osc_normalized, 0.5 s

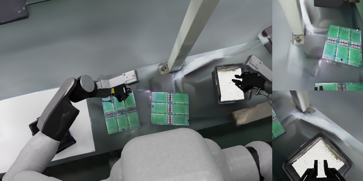R 257 -383 102, 44 37 -82, 64 -77 0, 13. L 321 34 57, -1 -58 -82, -100 1 0, 3. Camera 113 54 1093, 19 -5 -98, -24 -97 0

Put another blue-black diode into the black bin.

[0.017, 0.129, 0.001, 0.002, 0.001, 0.060, 0.63, 0.007, 0.101, 0.045, 0.017, 0.001, 0.119, 1.00]
